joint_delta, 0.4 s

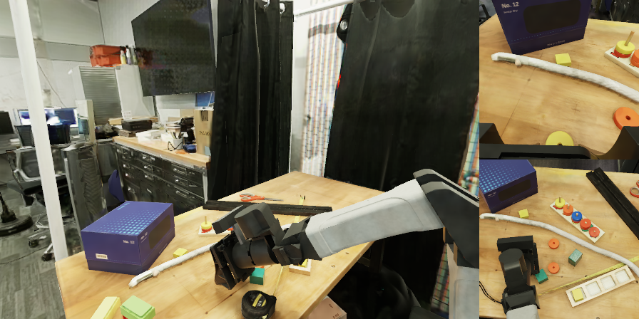R joints 19 98 65 2 8 4, 460 140 19, 85 15 -51, 18 -98 1, 48. Camera 66 440 447, 71 -66 -25, -69 -73 -4

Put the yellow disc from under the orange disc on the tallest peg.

R500510488527503504499
